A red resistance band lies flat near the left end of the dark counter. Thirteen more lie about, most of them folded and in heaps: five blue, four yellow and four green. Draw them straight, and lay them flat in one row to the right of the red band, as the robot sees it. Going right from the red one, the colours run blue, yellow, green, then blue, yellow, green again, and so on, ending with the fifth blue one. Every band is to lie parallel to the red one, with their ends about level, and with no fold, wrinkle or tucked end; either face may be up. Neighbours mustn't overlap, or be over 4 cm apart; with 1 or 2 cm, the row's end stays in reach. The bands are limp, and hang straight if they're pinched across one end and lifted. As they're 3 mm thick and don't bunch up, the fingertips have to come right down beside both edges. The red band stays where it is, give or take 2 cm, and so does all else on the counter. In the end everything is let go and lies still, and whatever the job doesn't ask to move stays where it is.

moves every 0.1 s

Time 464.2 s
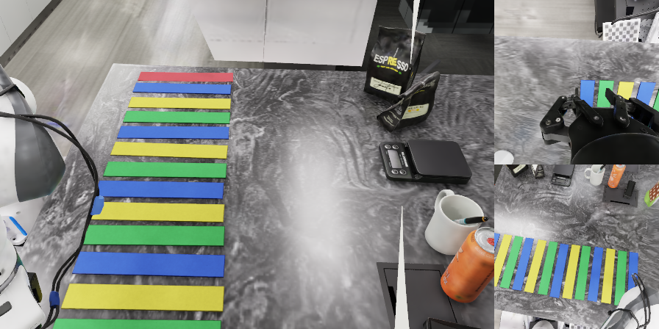C544 R416659309491600499500501600067e362556408

R503500499
R503499497
R502499497
R501499498
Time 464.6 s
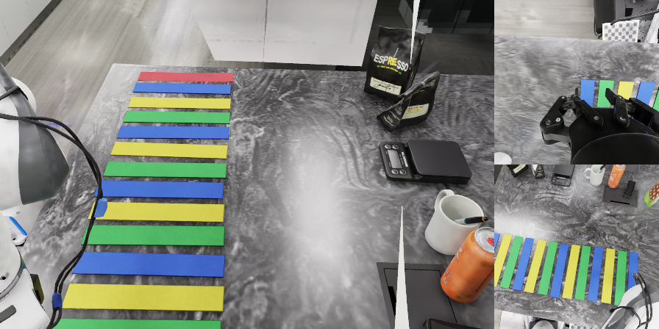C544 R417659309490599500500500600067e363557407

hold
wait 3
R508495503
R517490505
R529484508500500498511
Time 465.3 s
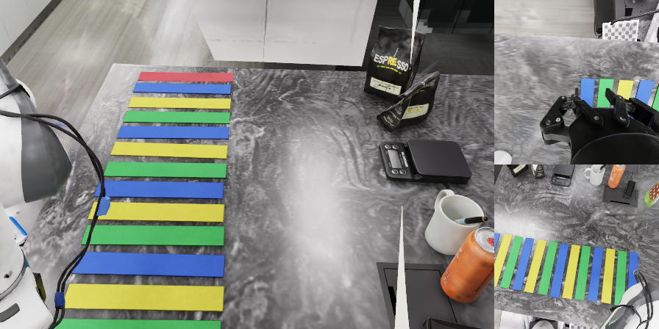C544 R419657309489599500499500600067e364557407

R539480509500501498511
R543479510501502497509
R546479510501502497508
R546479509501502497508
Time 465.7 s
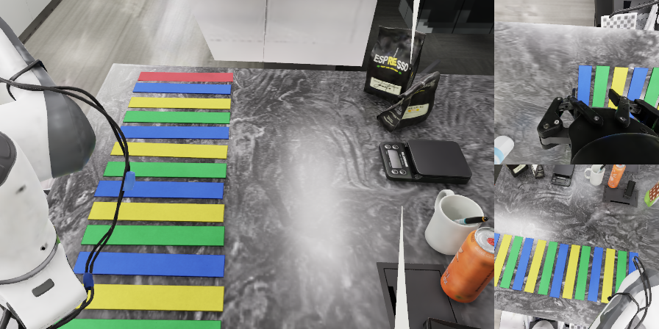C544 R430650312491600499499501600082e366557407

R547479509501502496507
R536485507502502497500
R536485507502502497500
R538484507502502497500
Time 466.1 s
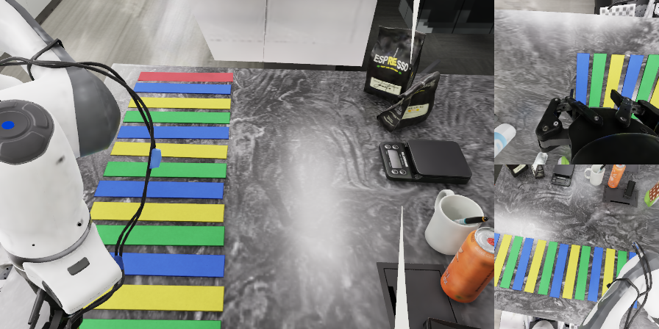C544 R441645314493600499499501600086e369558406

R544481508502502496500
R537484507502502497500
R538484507501502497500
R539483507501502497500
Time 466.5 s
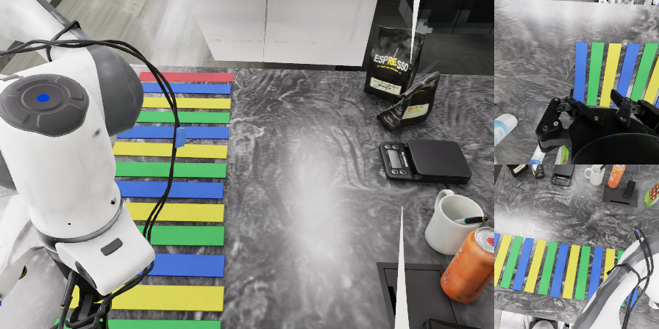C544 R451639316495600498499502600086e373559404

R543481508502502497500
R536484507502502497500
R534485506502502497500
R531488505502502497500
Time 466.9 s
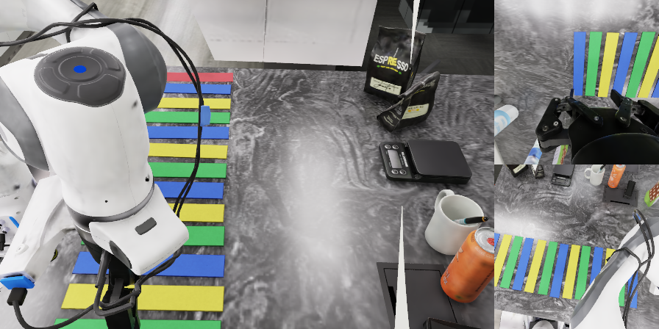C544 R461634318497600498499502600086e376560402

R529488504502502497500
R526490504502502498500
R523491504502502498500
R520493504502502498500
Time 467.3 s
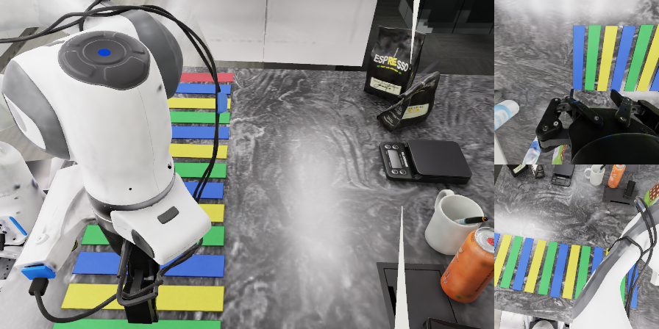C544 R467631319498600499500501600086e379562401

R515496503
R513496503
R513496503
R514495504
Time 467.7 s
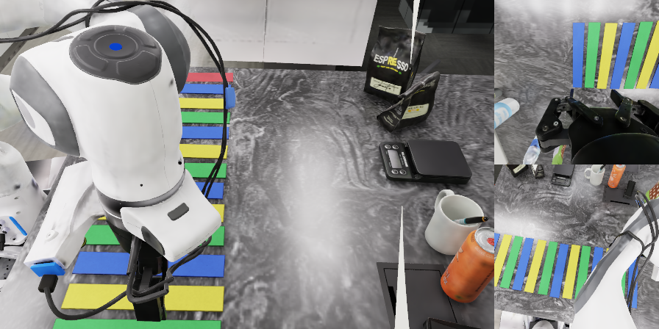C544 R469630319498600499500501600086e381563400

R515495505
R514496505
R511498504
R508499503
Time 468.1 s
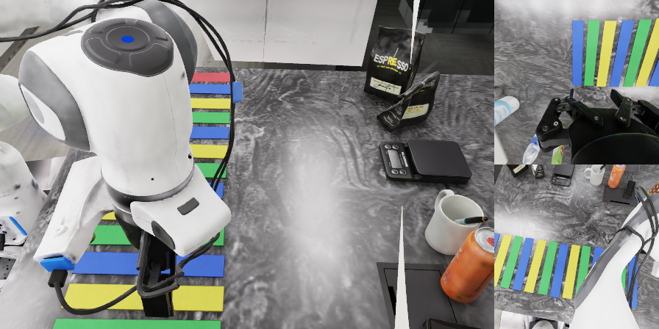C544 R471629319498600499500501600086e382563399

R506499503
R506499503
R505499503
R505500502
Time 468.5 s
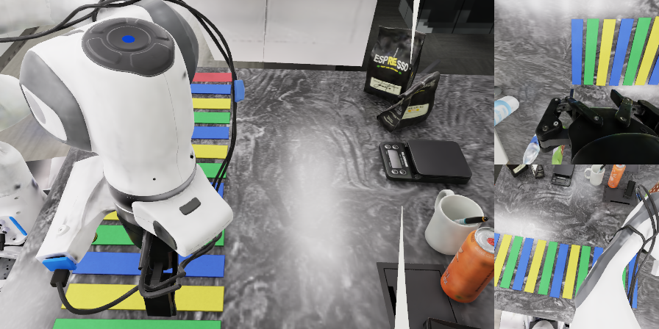C544 R472628320498600500501500600086e383564399

R503500501
hold
hold
hold
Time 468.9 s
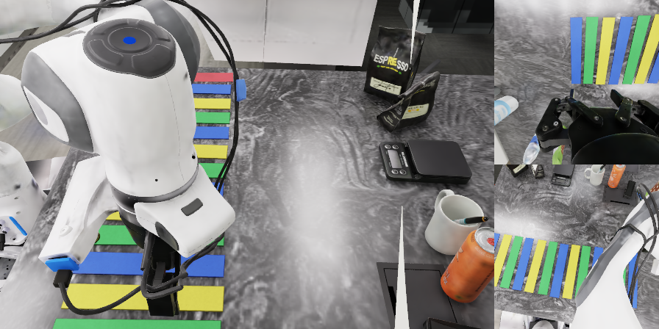C544 R473629320499600500502500600086e383564399

hold
hold
hold
hold
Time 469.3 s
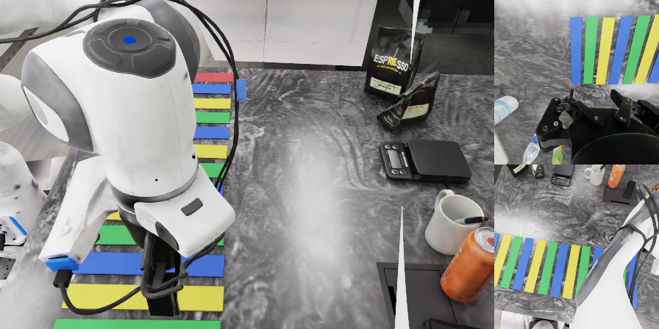C544 R473628320499600500502500600086e383564399

hold
hold
hold
hold
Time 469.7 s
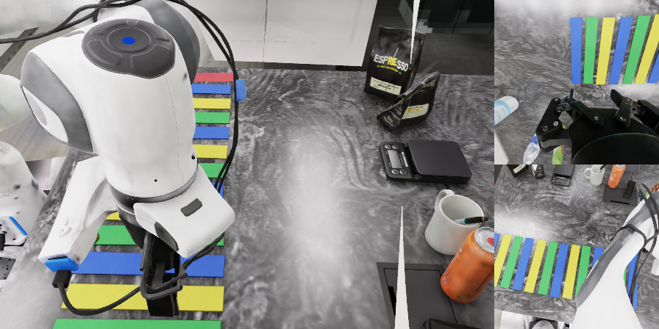C544 R473628320499600500502500600086e383564399

hold
hold
hold
hold
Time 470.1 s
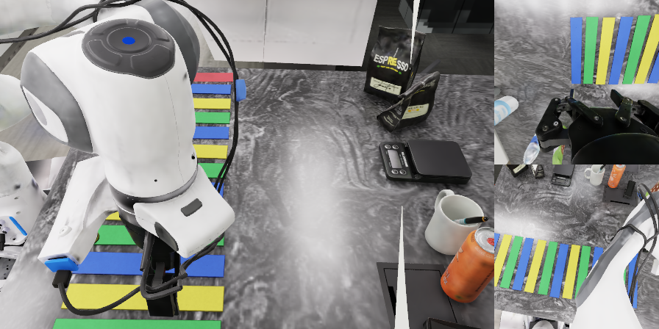C544 R473628320499600500502500600086e383564399

done
